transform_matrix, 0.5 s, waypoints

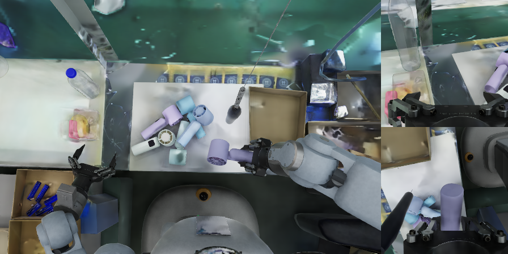R 274 -85 295, 8 35 -93, -98 18 -2, 33. L 298 340 113, 78 -19 -60, -24 -97 0, 103. Camera 208 42 1285, 14 1 -99, 3 -100 -1
right matrix: -0.157 -0.984 0.081 0.274 -0.920 0.175 0.351 -0.085 -0.359 -0.019 -0.933 0.295; gripper: 0.033
left matrix: 0.579 -0.240 0.779 0.298 -0.141 -0.971 -0.194 0.340 0.803 0.003 -0.596 0.113; gripper: 0.103

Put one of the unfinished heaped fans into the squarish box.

right matrix: -0.540 -0.805 0.245 0.306 -0.787 0.586 0.194 -0.221 -0.300 -0.089 -0.950 0.306; gripper: 0.000
